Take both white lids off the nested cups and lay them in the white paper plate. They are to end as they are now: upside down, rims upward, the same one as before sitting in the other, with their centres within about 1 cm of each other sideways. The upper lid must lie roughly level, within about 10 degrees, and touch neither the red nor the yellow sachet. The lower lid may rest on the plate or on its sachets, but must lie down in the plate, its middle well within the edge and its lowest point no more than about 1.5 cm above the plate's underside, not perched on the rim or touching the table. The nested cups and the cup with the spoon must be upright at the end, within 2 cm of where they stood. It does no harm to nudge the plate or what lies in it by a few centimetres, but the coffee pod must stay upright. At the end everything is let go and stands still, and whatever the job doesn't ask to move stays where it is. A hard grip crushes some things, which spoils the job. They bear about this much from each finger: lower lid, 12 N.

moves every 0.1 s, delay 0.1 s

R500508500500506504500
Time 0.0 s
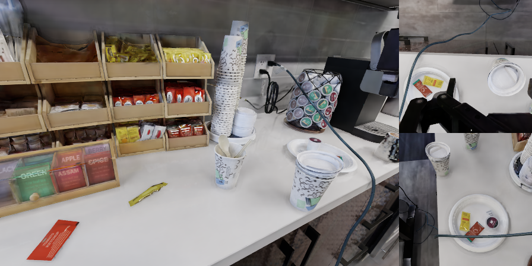C526 R590520335516599501411515456088e644430235

R500516500500511509500
R500528501501520516500
R502536502501527521500
R503540501501531523500
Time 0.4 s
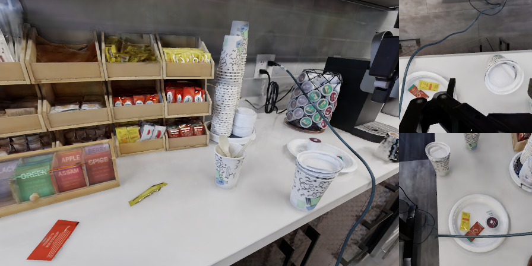C526 R589526335505600500405504469088e644430235

R504541500502533524500
R502540500502533524500
R501539500502533525500
R499538500502534524500
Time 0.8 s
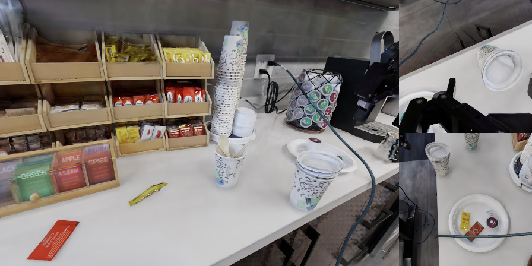C526 R588540337480598503402480501088e646431234

R496538501502534524500
R494531500502529520500
R493526500501523517500
R495515500501514510500
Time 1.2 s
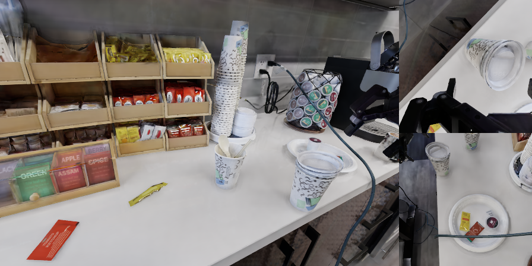C526 R587551337462591514414459530088e649431236

R497507502501507506500
R499502503501503503500
R499499504
R500499503
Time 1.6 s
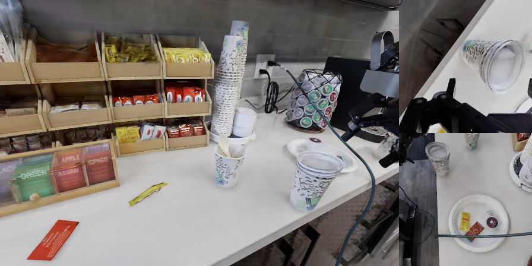C526 R586553337459590516417456535088e651430238

R500499503
hold
hold
hold
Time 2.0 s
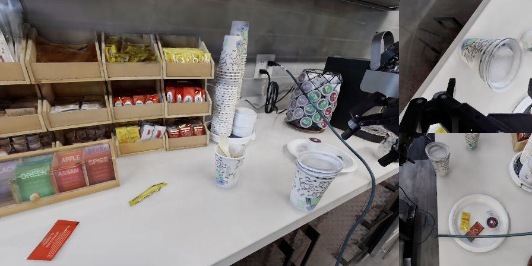C526 R586552338458589517418454535088e651430238

hold
hold
R495509502500500500460
R491515503500500500460
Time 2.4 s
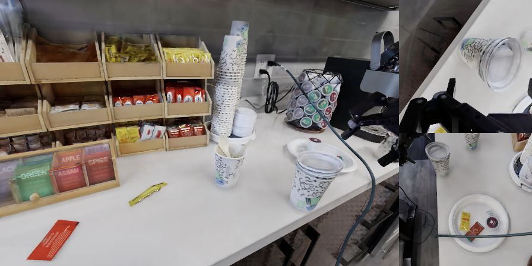C526 R586552338458589518418454534085e651430240

R491517503500500499460
R492518504499500499460
R492516506499500499462
R491512508499500500472
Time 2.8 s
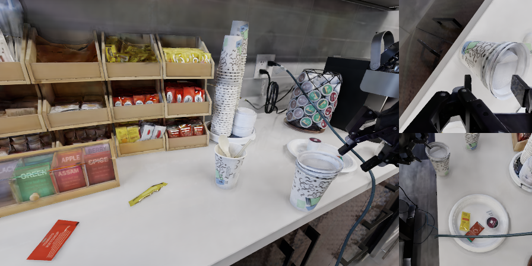C526 R584558337458589518418455535044e649429245

R491509509500500500482
R491508509500500500492
R492505508
R492505508
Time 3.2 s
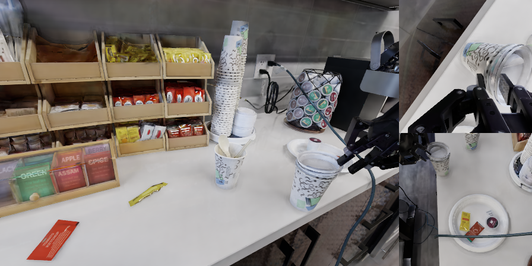C526 R583561338458589518418455535026e646429250

R492504508
R492504508
R493503507
R494501507
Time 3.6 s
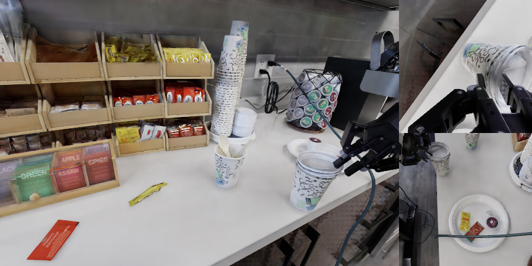C526 R582563338459589518418455535026e644429253

R495499507
R495497506
R495497506
R496497505
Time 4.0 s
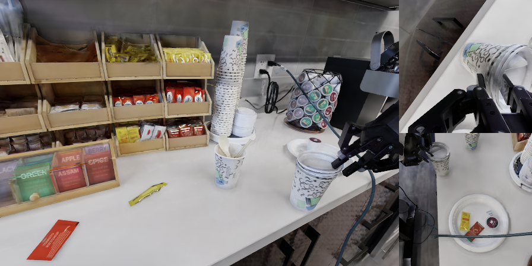C526 R582563339459589518418455535026e643429254

R497498503
hold
hold
hold
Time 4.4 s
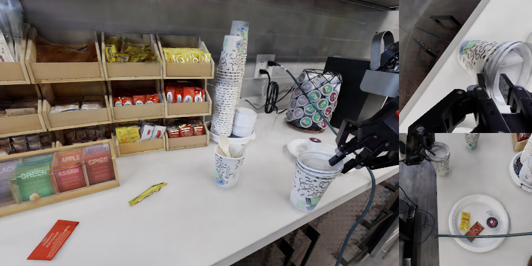C526 R581563341459589518418455535026e643429254

R500500498
hold
hold
hold
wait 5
